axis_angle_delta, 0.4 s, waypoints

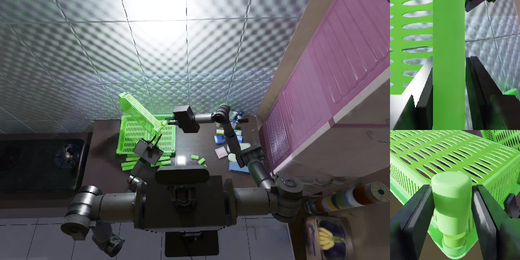R 457 88 403, 23 86 -46, -37 -35 -86, 24. L 419 153 318, 72 -57 41, -50 -82 -26, 15. Camera -132 -33 1419, 46 -2 -89, -4 -100 0

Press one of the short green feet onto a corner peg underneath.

right position: -0.3 0.2 -0.1; rotation: -0.06 -0.50 0.87 0.2; gripper: 1.7
left position: 0.0 0.0 0.0; rotation: -0.18 -0.97 0.17 0.1; gripper: 0.0
